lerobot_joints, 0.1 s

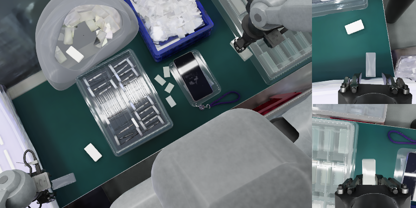R joints 86 25 -162 112 -59 37 -17, 292 -413 113, -1 1 -100, -13 99 1, 30. L joints 142 2 -72 -125 4 27 51, 219 329 101, -2 -9 -100, -99 16 0, 52. Camera 103 22 1336, 14 -8 -99, -51 -86 0
{"right_j1.pos": 85.6, "right_j2.pos": 24.7, "right_j3.pos": -162.4, "right_j4.pos": 112.3, "right_j5.pos": -59.1, "right_j6.pos": 37.2, "right_j7.pos": -16.6, "right_grip.pos": 34, "left_j1.pos": 142.4, "left_j2.pos": 1.8, "left_j3.pos": -71.7, "left_j4.pos": -125.2, "left_j5.pos": 4.4, "left_j6.pos": 26.7, "left_j7.pos": 51.4, "left_grip.pos": 58}

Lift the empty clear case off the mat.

{"right_j1.pos": 83.1, "right_j2.pos": 26.8, "right_j3.pos": -163.1, "right_j4.pos": 102.5, "right_j5.pos": -60.7, "right_j6.pos": 37.0, "right_j7.pos": -7.8, "right_grip.pos": 26, "left_j1.pos": 142.3, "left_j2.pos": 1.7, "left_j3.pos": -71.8, "left_j4.pos": -125.3, "left_j5.pos": 4.6, "left_j6.pos": 27.1, "left_j7.pos": 51.7, "left_grip.pos": 58}
